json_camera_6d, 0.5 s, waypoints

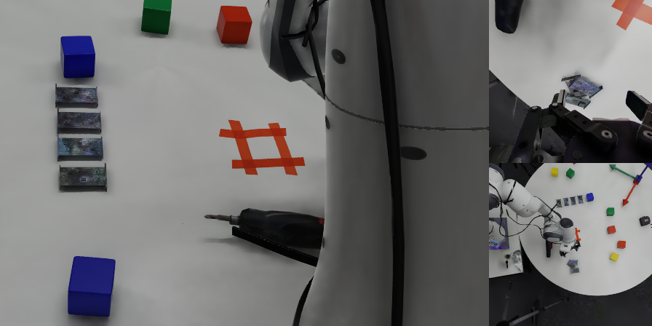R 184 -56 976, 16 63 76, -53 -60 60, 84. Camera 701, 20 -68 -71
{"arm": {"position": [0.184, -0.056, 0.976], "rotation": [-0.836, 0.496, -0.236, -0.527, -0.601, 0.601], "gripper": 0.084}}

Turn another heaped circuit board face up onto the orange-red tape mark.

{"arm": {"position": [0.289, -0.055, 1.030], "rotation": [-0.947, 0.319, 0.038, -0.203, -0.686, 0.698], "gripper": 0.084}}
